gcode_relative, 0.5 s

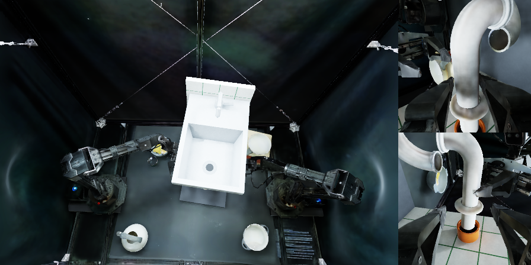R 130 -88 240, 12 96 -25, 3 25 97, 59. L 143 -10 232, -15 -77 -61, 4 62 -79, 31. Camera -219 2 1236, 44 -1 -90, 2 -100 2

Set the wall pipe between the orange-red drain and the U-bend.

T1 G91 G1 X0.0 Y0.0 Z0.0 A0.0 B0.0 C0.0 S59.8
T2 G91 G1 X28.0 Y-3.2 Z-2.9 A0.0 B-1.3 C-0.2 S0.0
